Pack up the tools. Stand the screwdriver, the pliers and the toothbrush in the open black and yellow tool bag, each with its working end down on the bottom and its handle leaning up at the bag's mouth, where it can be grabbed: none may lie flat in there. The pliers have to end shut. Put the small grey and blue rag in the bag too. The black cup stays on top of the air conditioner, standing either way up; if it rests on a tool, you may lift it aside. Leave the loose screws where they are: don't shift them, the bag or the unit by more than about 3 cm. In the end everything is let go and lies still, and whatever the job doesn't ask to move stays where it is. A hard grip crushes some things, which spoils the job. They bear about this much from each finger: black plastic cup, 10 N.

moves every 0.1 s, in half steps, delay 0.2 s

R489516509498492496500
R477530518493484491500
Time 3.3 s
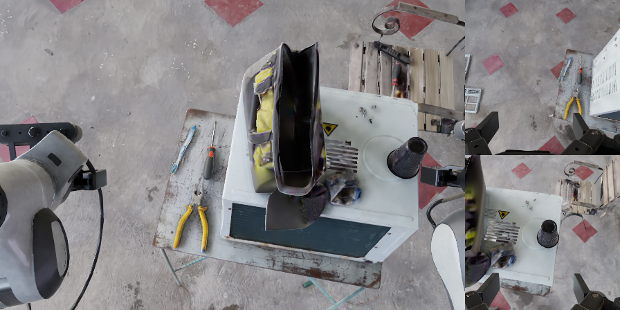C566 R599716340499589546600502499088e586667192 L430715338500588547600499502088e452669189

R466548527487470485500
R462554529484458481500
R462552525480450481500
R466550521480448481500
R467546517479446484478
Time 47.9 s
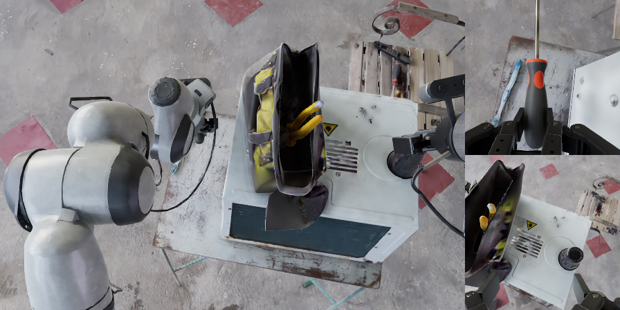C566 R584708354488589544597502524088e645676220 L479814411516596523599484498029e446675316

L530378530493482493490
L538380529493482487490
L542384525491480483490
L544388521488478481490
L553388516486478479490
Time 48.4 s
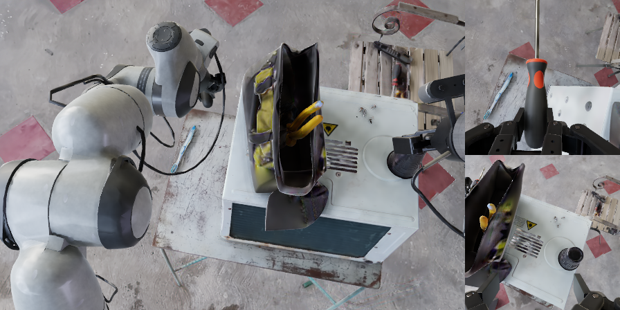C566 R584708354488589544597502524088e645676220 L486781420520596522596477516029e448664306

L555392516486478477490
L557398511484478475490
L561400511484478473490
L563402507482476471490
L565404505480476472490
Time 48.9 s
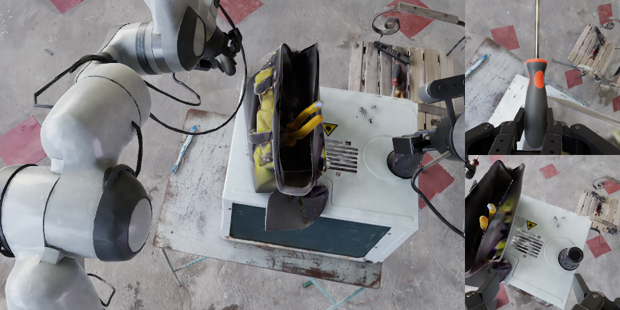C566 R584708354488589544597502524088e645676220 L501753424536592516583461539029e449660303

L564410503476476472490
L568412503476478472490
L568418503474478470490
L570418500472476470490
L568420499470478472490
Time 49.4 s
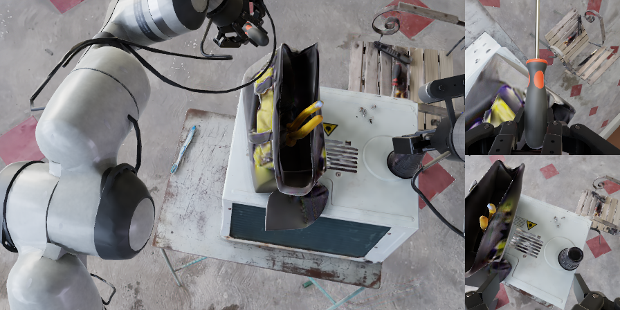C566 R584708354488589544597502524088e645676220 L519728424557582508560452565029e449662304

L570422496468478472490
L570426492464478471490
L570432492462478471490
L563444489460478473490
L559452487458476477490
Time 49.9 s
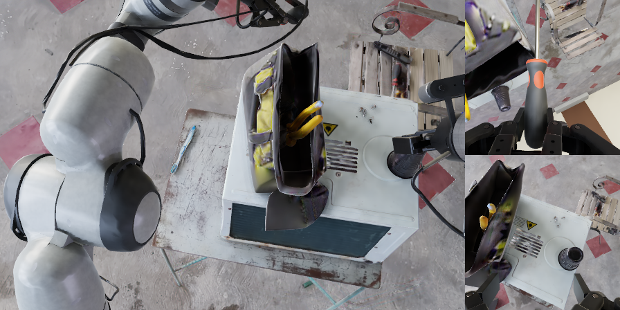C566 R584708354488589544597502524088e645676220 L537707422576565500531464588029e451665308

L539480489465480487490
L525500492471482494490
L512530495476484498490
L504548498478486500490
L494572504482488501490
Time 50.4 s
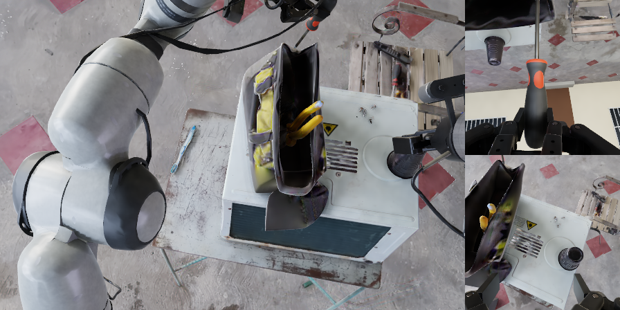C566 R584708354488589544597502524088e645676220 L549701419585553496510492599029e452667309

L489580509486490501490
L489586513488492501490
L489584515492494501490
L491572515494496500490
L493562513496496500490
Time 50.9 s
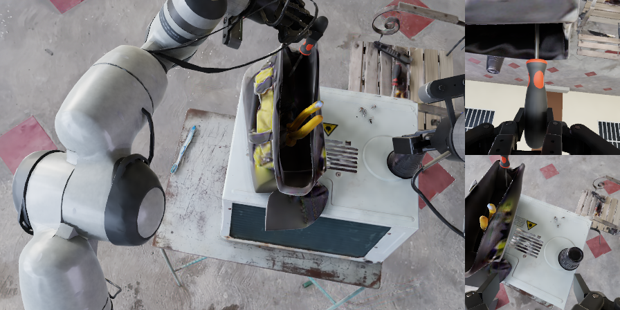C566 R584708354488589544597502524088e645676220 L547720420585553495501507600029e452669311

L495542510
L495532508
L496524506498498500490
L498520506
L500512504
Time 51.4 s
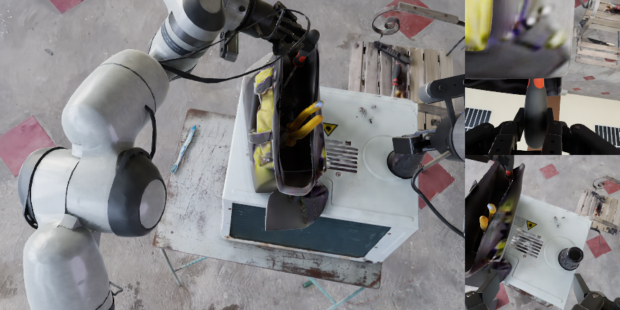C566 R584708354488589544597502524088e645676220 L545733422585553496499510599029e452673314

L500504504
hold
hold
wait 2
L500500502500500500516
L500500502500500500516
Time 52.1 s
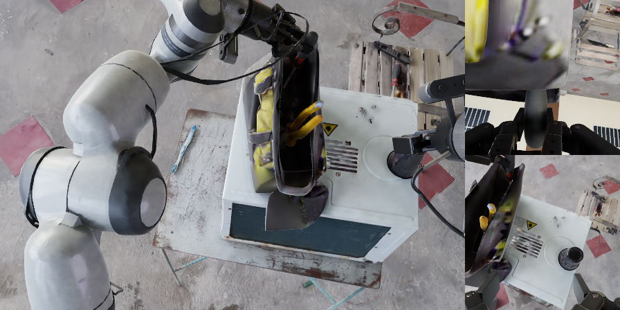C566 R584708354488589544597502524088e645676220 L545735423585553496498511599029e452673315

L500500500500500500516
L500502500500500500508
hold
hold
hold
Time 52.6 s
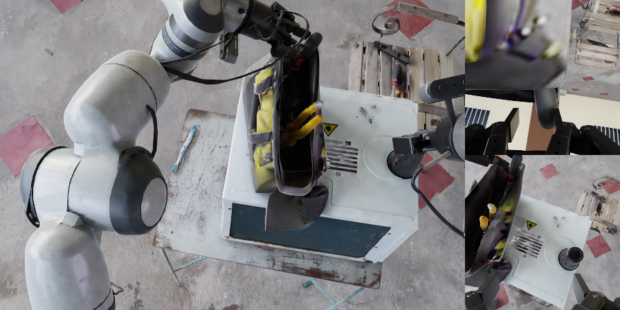C566 R584708354488589544597502524088e645676220 L545735423585553496498511599045e452674315

hold
hold
hold
hold
L486490501504504502500
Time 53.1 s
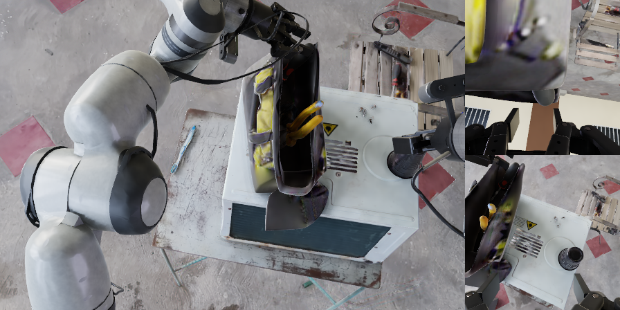C566 R584708354488589544597502524088e645676220 L545735423585553496498511599045e452674315

L470482502508506505500
L444472508515512513500
L431472516521518516500
L426484522528524520500
L424498526532530524500
L430522526534534525500
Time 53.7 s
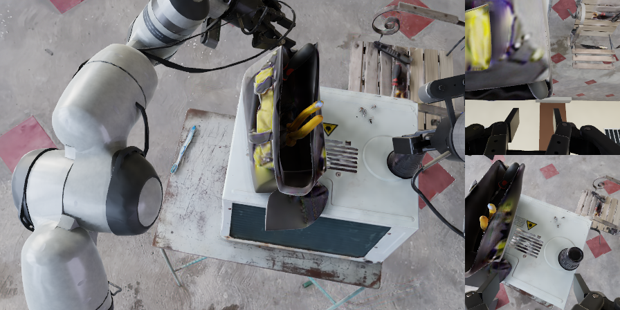C566 R584708354488589544597502524088e645676220 L533730426579561496509496600045e450673314

L432534524532536526500
L437556519530536524500
L441564515530538526500
L449572510526538524500
L453574510524538524500
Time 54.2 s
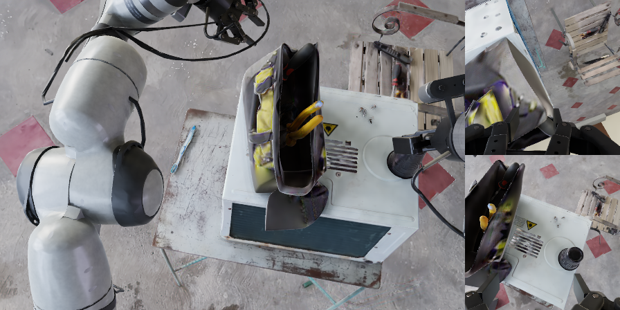C566 R584708354488589544597502524088e645676220 L515738431561579494544472586045e449678319

L453582510522540522500
L450584508520540522500
L454586508518540523494
L456586507518540521494
L458590507516540521495
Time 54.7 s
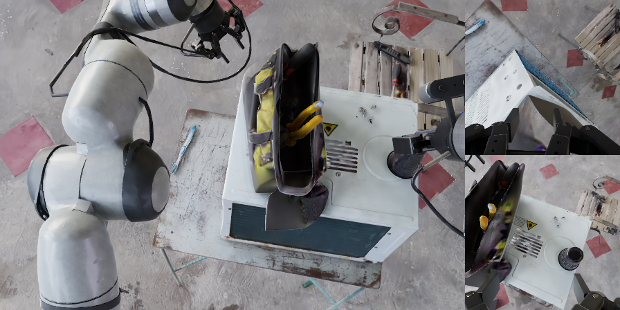C566 R584708354488589544597502524088e645676220 L502759433541591492577470556044e451684322

L456592505512540521500
L456596505510538519500
L458596505509538517500
L458598505507538517500
L460600503505536518500
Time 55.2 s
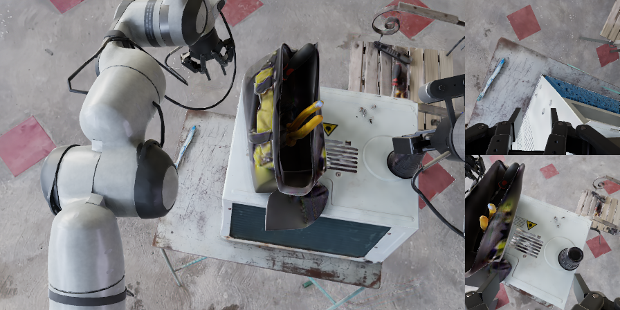C566 R584708354488589544597502524088e645676220 L490784433521598492596481519038e453691325

L462604503503534516500
L458608501503534514500
L458612499503530512500
L460612499503528512500
L461614495501524508500
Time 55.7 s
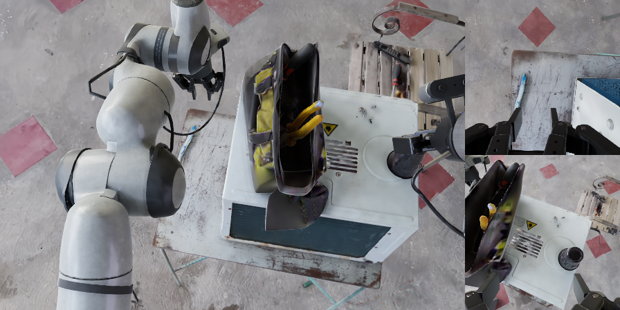C566 R584708354488589544597502524088e645676220 L480811433504600491599495486038e455703329

L461614493500522504500
L465594495500516502500
L476572496502510500500
L492528501
L498506502
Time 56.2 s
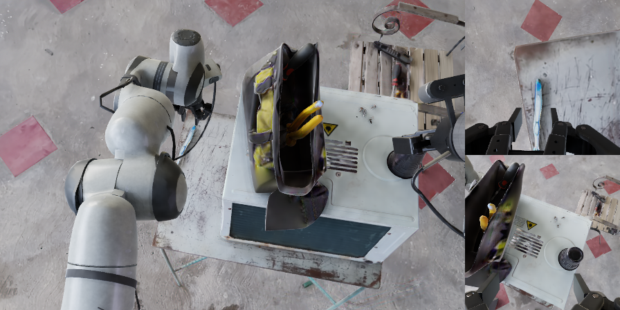C566 R584708354488589544597502524088e645676220 L470840430497600491594500467038e454718331

L498496502
hold
hold
hold
L502526504
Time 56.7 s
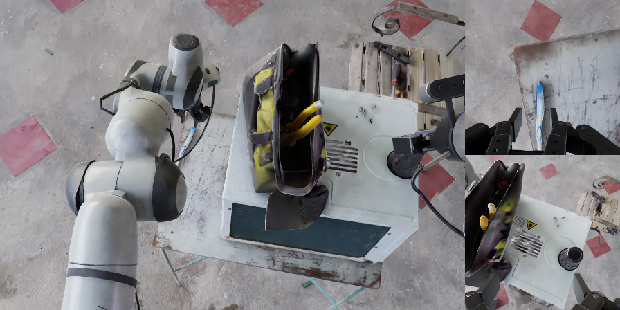C566 R584708354488589544597502524088e645676220 L469842430497600492594500465038e454721331

L507550507
L507564507
L505556508
L500534506
L500526504
L502518500
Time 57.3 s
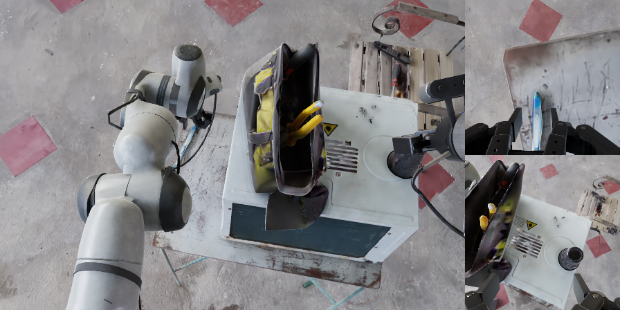C566 R584708354488589544597502524088e645676220 L470854431497600492594500465038e455734330

L500512500
L500506502e504526494
L500504502e506526494
L502504502500500500462
L502502500500500500462e504514496
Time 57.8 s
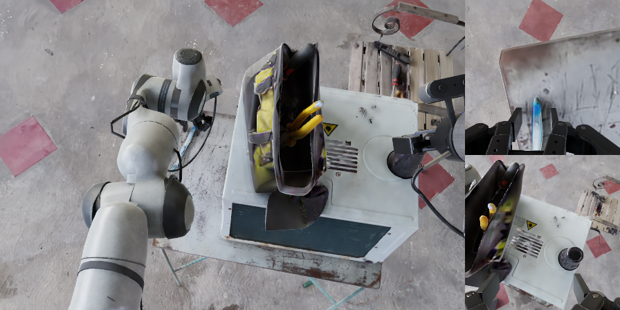C566 R584708354488589544597502524088e645676220 L470858431497600492594500465038e456741329

L500500502500500500466
L500498500500500500476
L500498500500498500486
L502500500500500500489e502506498
L500500502500500500489e502508498
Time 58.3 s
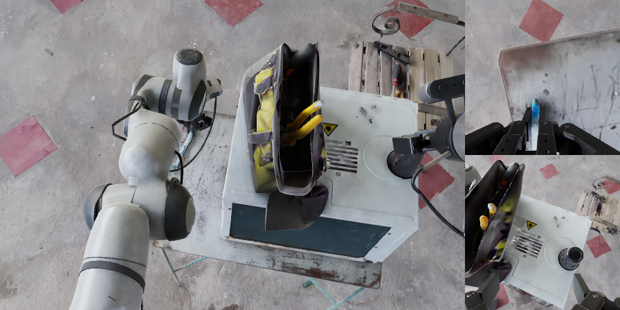C566 R584708354488589544597502524088e645676220 L470858431497600492594500466012e456743329

L500500502500500500489
hold
hold
hold
hold
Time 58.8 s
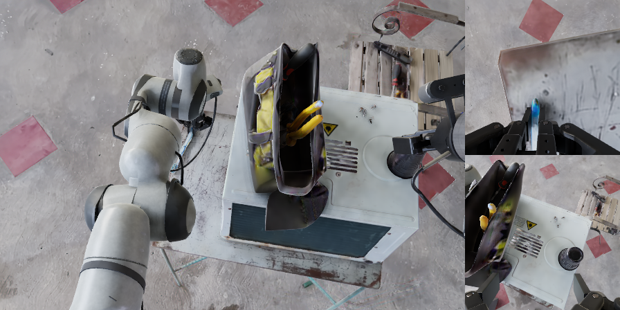C566 R584708354488589544597502524088e645676220 L470858431497600492594500466012e456743329

L500482500
L500464500
L500438500
L500428500
L500458498
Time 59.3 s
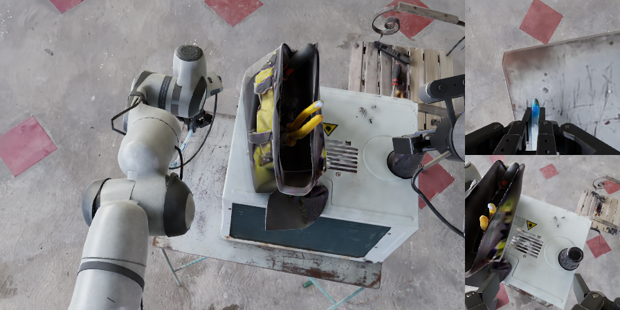C566 R584708354488589544597502524088e645676220 L470853432497600492594500466012e456737330

L500492496
L500514496
L500506502
L502496502
L502498500
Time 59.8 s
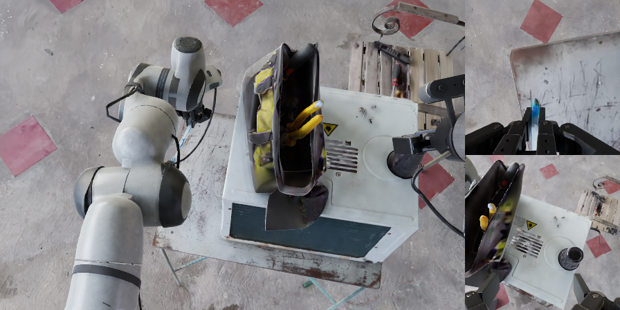C566 R584708354488589544597502524088e645676220 L470846432497600492594500466012e455727331

hold
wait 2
L500468502
L502436506502500498490
L506390506508500497490
L510374501510500499490
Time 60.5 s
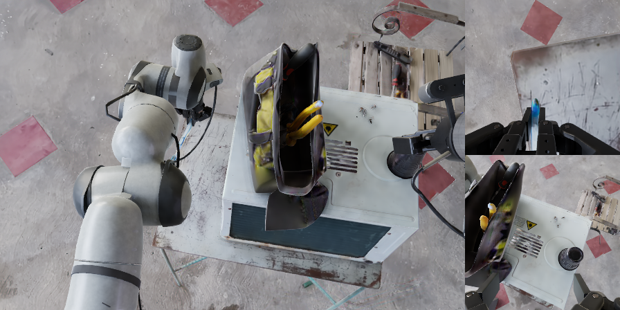C566 R584708354488589544597502524088e645676220 L471842432497600492594500466012e455723331

L517370491512500499490
L523372490514500499490
L527376486516500497490
L529378482518500497490
L534378477520500496490
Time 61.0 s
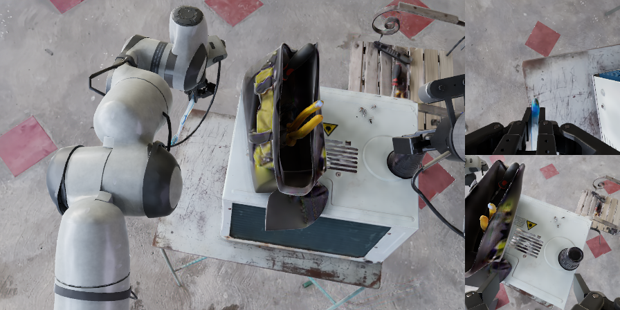C566 R584708354488589544597502524088e645676220 L475808433499600503594502466012e454692325

L536380473520500498490
L540384469522500498490
L541386467524498496490
L543390462526498496490
L543392460526500496490
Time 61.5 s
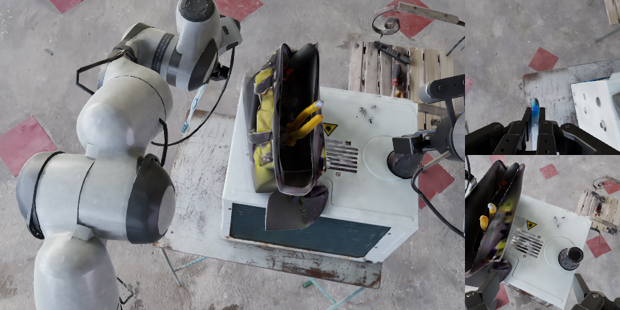C566 R584708354488589544597502524088e645676220 L486776428502598522594506466012e455667308

L547394460528500496490
L543394456528500496490
L543396454530500496490
L544398452530498496490
L546402450532498495490
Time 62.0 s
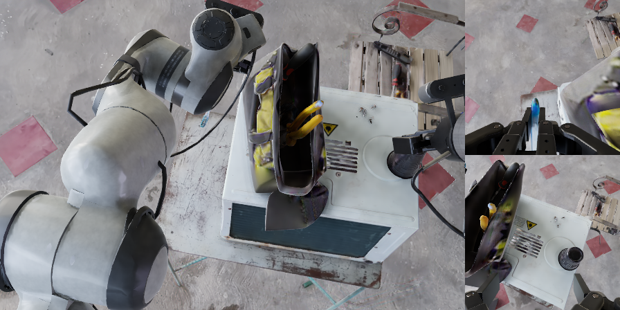C566 R584708354488589544597502524088e645676220 L499746418506589545594511468012e455650286

L546404450532500495490
L546406448534502497490
L546408444534502499490
L549410440534502499490
L549412440534502499490
